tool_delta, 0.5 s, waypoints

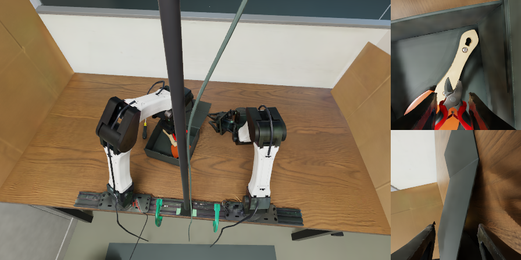R 86 793 609, -75 30 59, 16 95 -28, 42. L -104 761 517, -16 98 11, 51 -1 86, 29. Camera 847, 1 83 56, 100 -1 0

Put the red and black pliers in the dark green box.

R487503501499497502501 L493491547504502496471
